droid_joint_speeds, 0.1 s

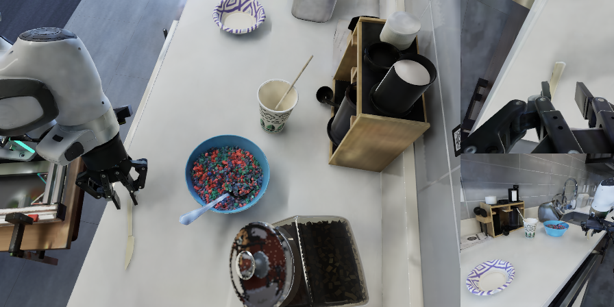R joints -35 -13 -6 -165 -67 161 101, 300 -256 35, 7 -43 -90, 98 18 -1, 33. Camera 512 -469 651, 2 45 -90, 100 -7 -1

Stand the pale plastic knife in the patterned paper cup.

[-0.02, 0.12, -0.02, 0.06, 0.12, 0.02, 0.08, 0.63]
